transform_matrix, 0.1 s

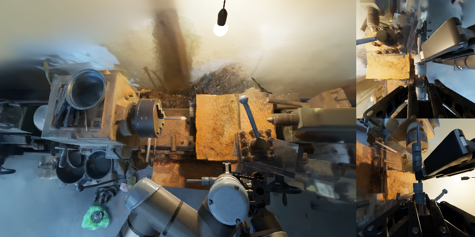R 410 -310 374, 77 18 -61, 64 -11 76, 29. L 420 -252 384, -2 -13 -99, -100 9 0, 25. Camera 506 -167 1050, 24 11 -97, -7 -99 -13
right matrix: -0.068 0.637 0.768 0.410 0.977 -0.115 0.181 -0.310 0.203 0.763 -0.614 0.374; gripper: 0.029
left matrix: -0.089 -0.996 -0.015 0.420 -0.987 0.090 -0.134 -0.252 0.135 0.003 -0.991 0.384; gripper: 0.025

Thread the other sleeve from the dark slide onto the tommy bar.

right matrix: -0.068 0.636 0.768 0.410 0.977 -0.113 0.180 -0.305 0.201 0.763 -0.614 0.371; gripper: 0.004
left matrix: -0.089 -0.996 -0.016 0.420 -0.987 0.090 -0.134 -0.252 0.134 0.004 -0.991 0.383; gripper: 0.000
